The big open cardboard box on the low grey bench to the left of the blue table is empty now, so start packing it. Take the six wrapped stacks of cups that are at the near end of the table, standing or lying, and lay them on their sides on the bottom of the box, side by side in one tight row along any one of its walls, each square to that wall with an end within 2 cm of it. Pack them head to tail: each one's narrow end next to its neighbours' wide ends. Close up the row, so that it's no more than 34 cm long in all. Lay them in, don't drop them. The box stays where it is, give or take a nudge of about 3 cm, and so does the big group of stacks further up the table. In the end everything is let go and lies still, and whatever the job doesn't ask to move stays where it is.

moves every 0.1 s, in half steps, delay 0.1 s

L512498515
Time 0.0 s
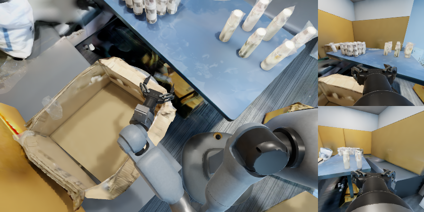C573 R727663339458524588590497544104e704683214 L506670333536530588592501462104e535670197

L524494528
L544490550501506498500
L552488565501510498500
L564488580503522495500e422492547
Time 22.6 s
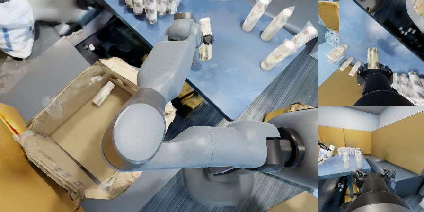C573 R727663339458524588590497544103e704683214 L551663374540575553408535519051e490578254

L384516467473458495490
L383516465475458496490e544436484
L384514463479460498490e547434495
L383518460479460496490
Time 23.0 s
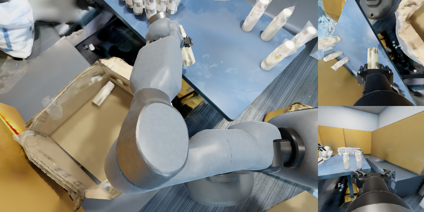C573 R727663339458524588590497544103e704683214 L527666367527583548410539484051e498565249

L384522459479460496490
L382522458483460498490
L385522457484462496490
L384528454485462494490e519476519
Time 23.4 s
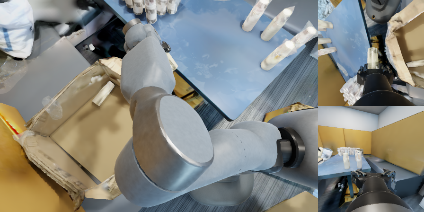C573 R727663339458524588590497544103e704683214 L504670359517589543420538453051e504558249

L382528455487460498490e517480524
L382532453487460498490
L385534452490460497490
L385538452493460496490
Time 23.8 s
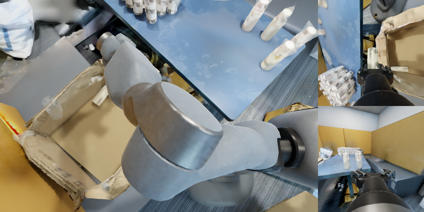C573 R727663339458524588590497544103e704683214 L480676350508592539439536429051e505555253

L390544452494460495490
L390548455495460493490
L391552458496458494490
L393558459499456493490
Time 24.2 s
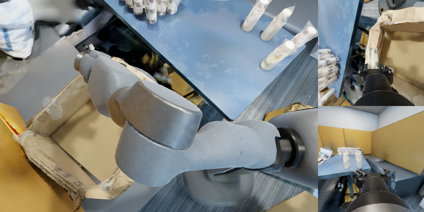C573 R727663339458524588590497544103e704683214 L457685341501593537465536413051e501560256

L400562462501458494490e458558499
L406572468502456492490e454568494
L417576478505454489490
L427586485508454488490
